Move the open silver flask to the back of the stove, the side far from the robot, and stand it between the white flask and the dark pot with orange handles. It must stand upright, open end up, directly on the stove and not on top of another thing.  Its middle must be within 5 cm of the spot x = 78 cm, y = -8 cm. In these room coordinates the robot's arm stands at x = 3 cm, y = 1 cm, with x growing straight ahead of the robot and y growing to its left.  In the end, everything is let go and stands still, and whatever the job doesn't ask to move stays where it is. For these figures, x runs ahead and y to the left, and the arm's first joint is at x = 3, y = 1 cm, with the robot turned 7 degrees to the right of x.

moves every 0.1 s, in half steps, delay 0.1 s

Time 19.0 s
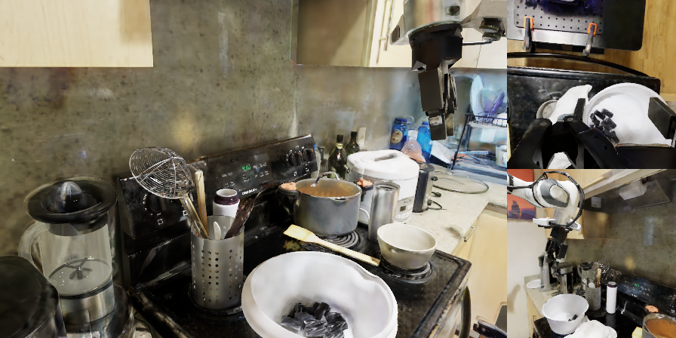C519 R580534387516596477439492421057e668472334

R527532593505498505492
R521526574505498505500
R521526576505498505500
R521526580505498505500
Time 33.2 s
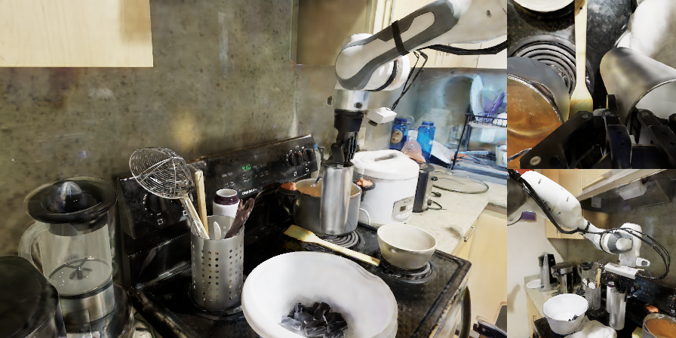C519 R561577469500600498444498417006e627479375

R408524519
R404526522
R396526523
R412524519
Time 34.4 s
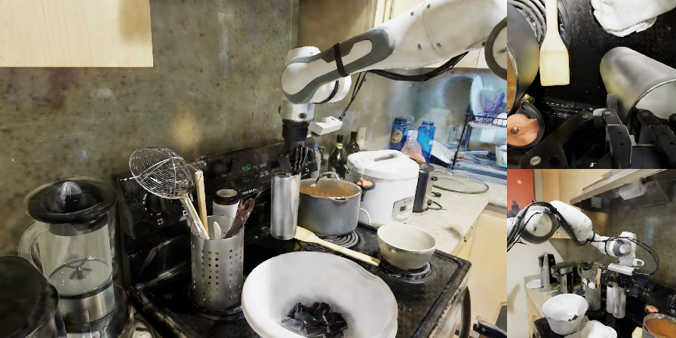C519 R528585474501600500444501417006e608495386

R428558520
R441564518
R447566514495502503495
R454562511495504503495
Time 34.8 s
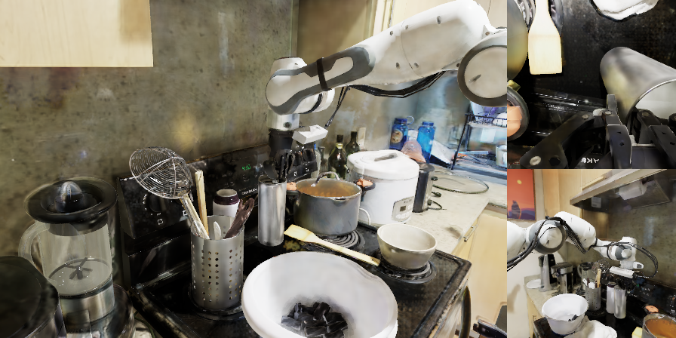C519 R520593476501600500444501417006e602504390

R462556509495504503495
R471548506497502506495
R477540505497502506495
R479534503497502508495
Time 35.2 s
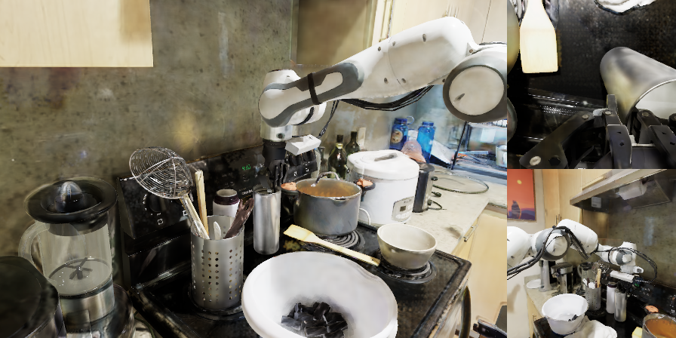C519 R517599477503600500444501417006e599509392

R477532505497502508495
R477532505499502508495
R477534507499502508495
R479534507499502508495
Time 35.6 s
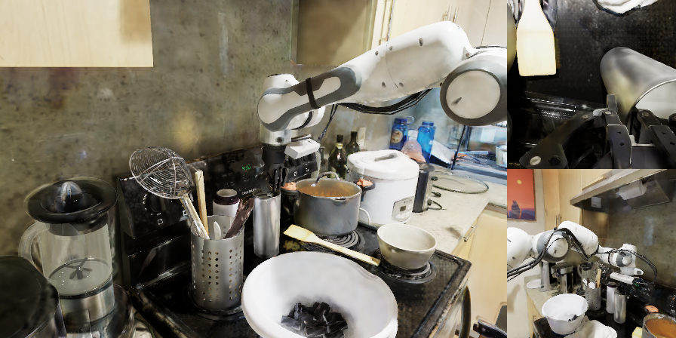C519 R517602476503600499444501417006e599511392

R479530507499502508495
R479524505499502508495
R479518505499502508495
R479514505499502508495
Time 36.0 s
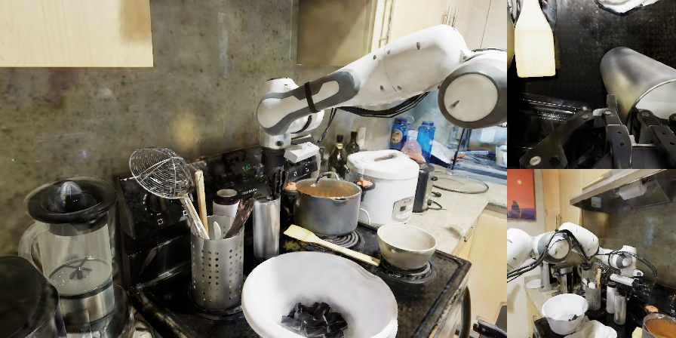C519 R517604476503600499444501417006e598512393

R479514505499502508495
R479516505499502508495
R483516506499502508495
R489512504
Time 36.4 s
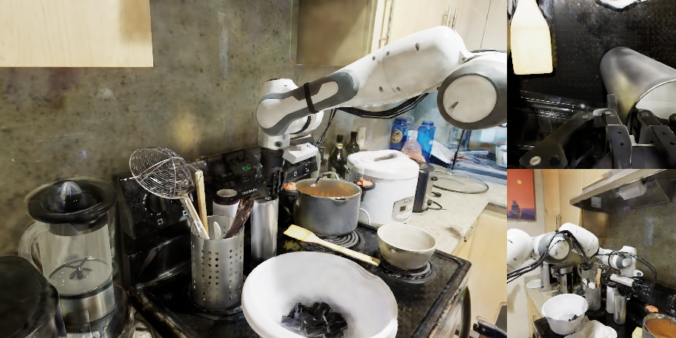C519 R516605476501600499443500418006e598512393

R495506505
R500504502
hold
hold
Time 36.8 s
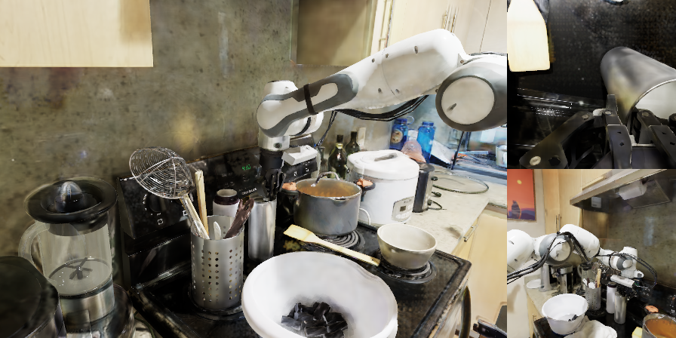C519 R515605477499600499442499418006e598513394

hold
hold
R500502498500498500527
R500502498500498500527
R500502498500498500526
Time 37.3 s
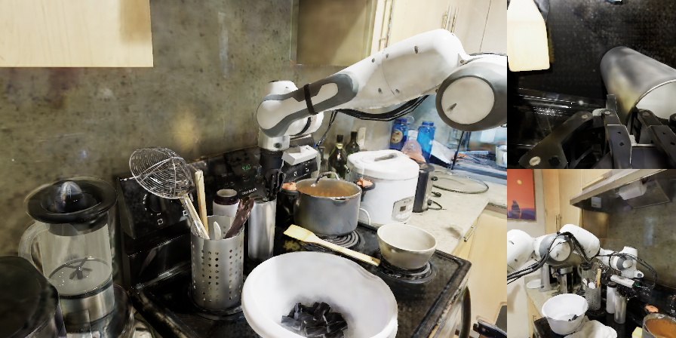C519 R514605477499600499443498418015e598513394

R504502499500500498517
R504500501500500498509
R504498501
R504496501
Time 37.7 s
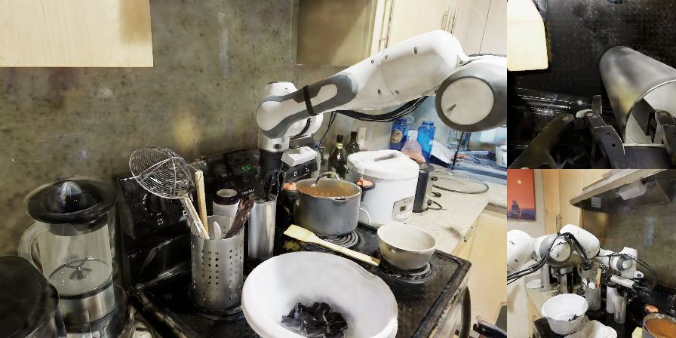C519 R514606477499600499443498418033e598513394

R504496501
R504498501
R504498501
R504498501
R504498501
R504498501
R504476501500500498540
R504454499500500498540
R507418497498500498540
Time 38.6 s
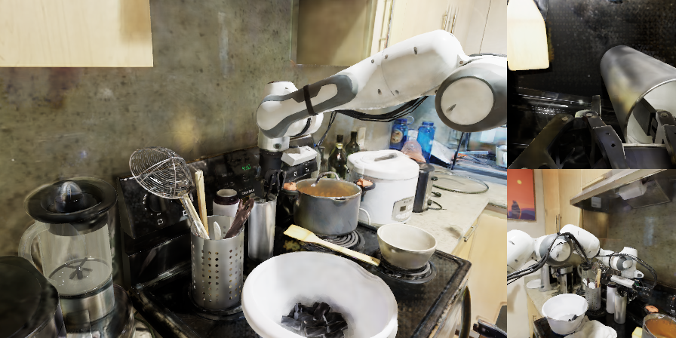C519 R514605477499600499443499418038e598513394

R511390492498500498538
R518368487498500498530
R525360481500500498522
R525400483500500498514
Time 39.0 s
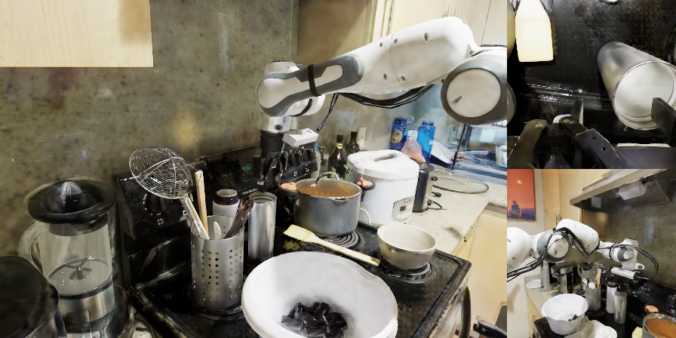C519 R514590477498600499443498418070e600510393

R520444485498500498506
R516482488
R514506490
R511512492
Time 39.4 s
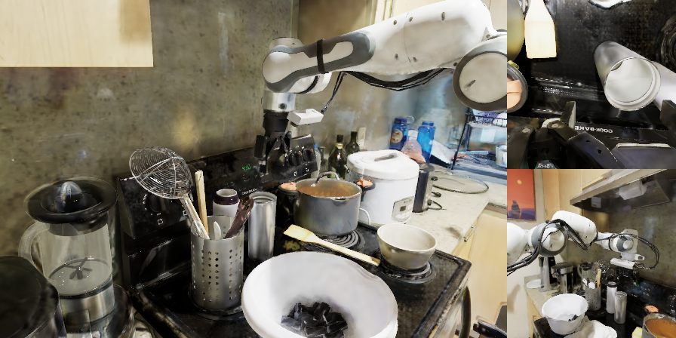C519 R516579476498600499443498418080e602505391

R511510494
R509506495
R505500497
R503496496
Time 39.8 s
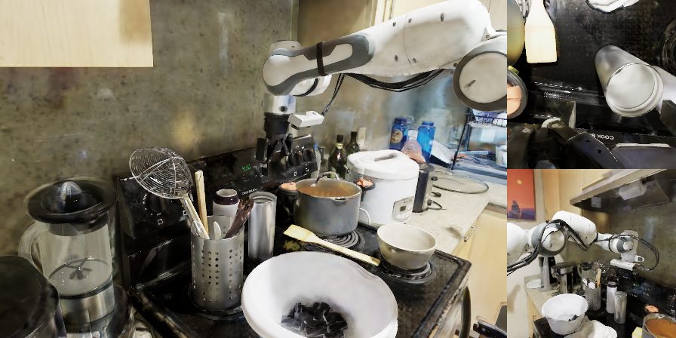C519 R517581476499600498443498418080e602505391

R503496496
R501496496
R501496496
R501496496
R501496496
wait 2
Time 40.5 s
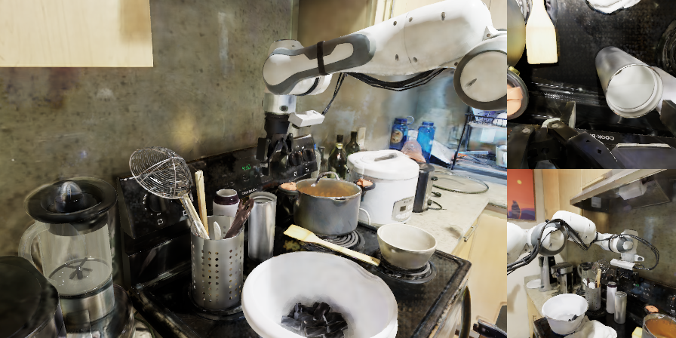C519 R517581476499600498443498418080e602505391

hold
hold
hold
hold
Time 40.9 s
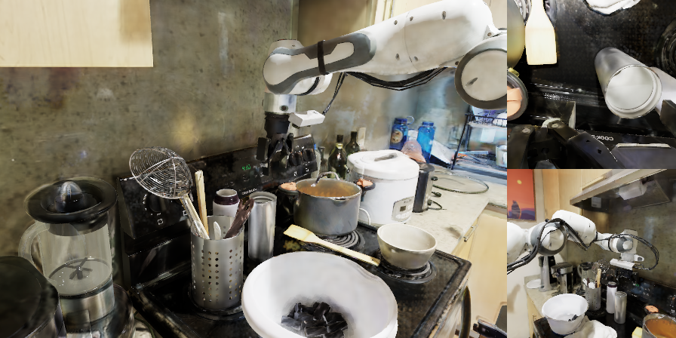C519 R517581475499600498443498418080e602504390

hold
hold
hold
hold
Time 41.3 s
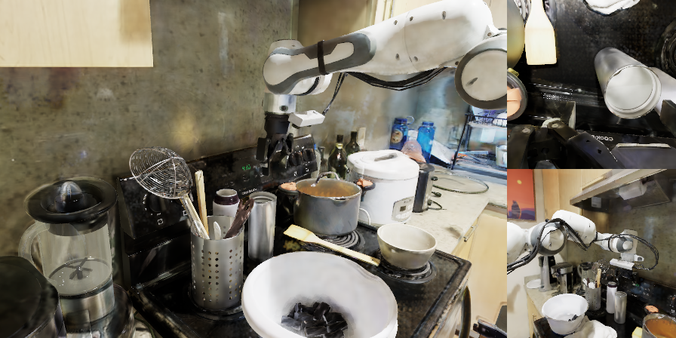C519 R517581475499600498443498418080e602504390

hold
hold
hold
hold
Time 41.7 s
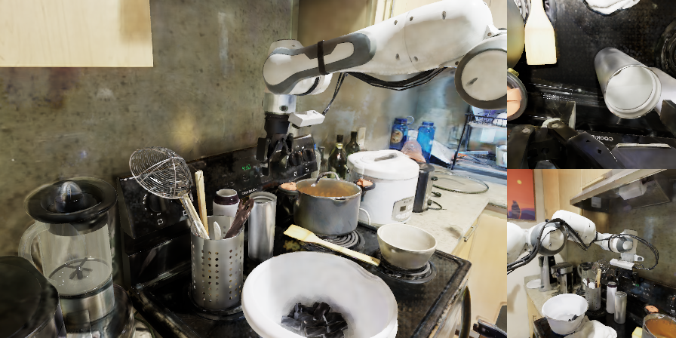C519 R517581475499600498443498418080e602504390

hold
hold
hold
hold
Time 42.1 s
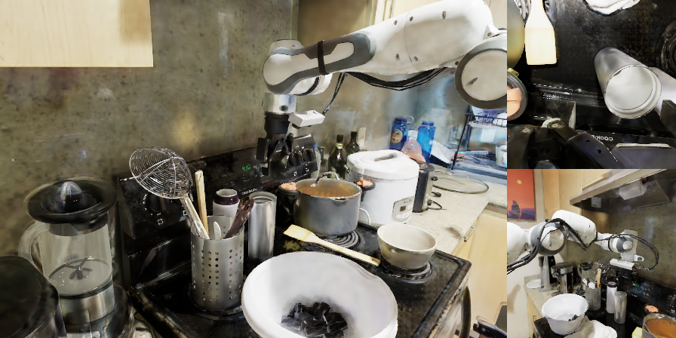C519 R517581475499600498443498418080e602504390

done
